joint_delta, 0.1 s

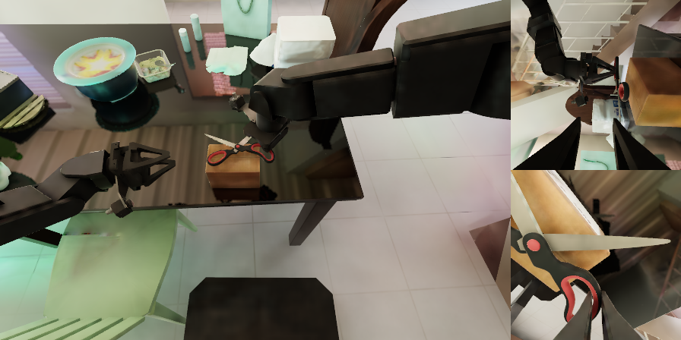R joints -75 13 107 -85 -86 -24 66, 541 -2 126, 0 1 -100, 78 -63 0, 9. L joints 30 -57 -75 79 -28 41 48, 476 215 167, 23 -97 1, 1 -1 -100, 33. Torso joints 38. Base. Camera 217 26 577, 50 0 -87, 0 -100 0

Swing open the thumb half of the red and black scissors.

R504496501507501503497491 L483480502511499511477501
